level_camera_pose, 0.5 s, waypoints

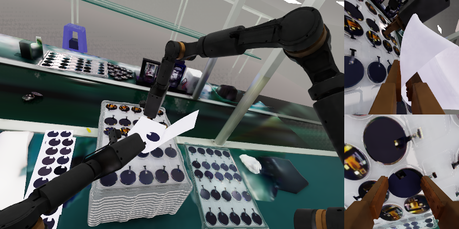R 38 394 519, 0 100 0, 18 0 98, 35. L 5 342 337, 46 21 86, 57 -82 -10, 3. Base. Head -40 41. Camera 577, 18 54 82, 95 -31 0
R509598380500600500518500598035 L501586334546521586557418490003 B500500500 E500500

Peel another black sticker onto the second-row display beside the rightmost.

R510599380500600500519500598031 L501585334546521587557418490000
